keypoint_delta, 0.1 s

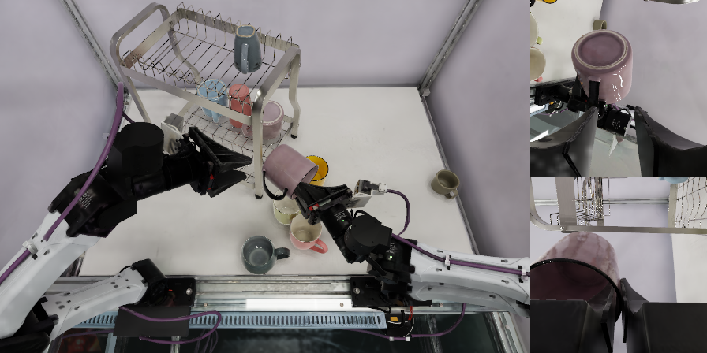R 56 583 312, -44 -2 90, -2 100 1, 5. L -57 481 297, 74 39 55, 32 -92 23, 38. Camera 848, -2 87 50, 100 2 0

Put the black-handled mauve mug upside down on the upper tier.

R498489499501492500498481500 L503499502504498498501505494
